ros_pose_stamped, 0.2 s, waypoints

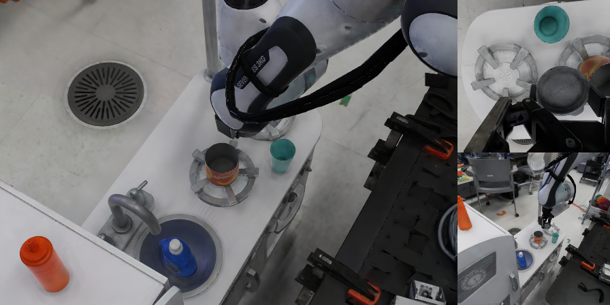R 607 -77 116, -1 -1 -100, 1 100 -1, 65. Camera 298 439 1103, 26 -39 -88, -83 -56 0
pose: {position: {x: 0.6075, y: -0.0769, z: 0.1162}, orientation: {x: -0.007, y: -1.000, z: 0.006, w: 0.006}}
gripper: {position: 0.0647}

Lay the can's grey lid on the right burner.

pose: {position: {x: 0.6214, y: -0.1157, z: 0.1062}, orientation: {x: -0.002, y: -1.000, z: -0.001, w: 0.007}}
gripper: {position: 0.0245}
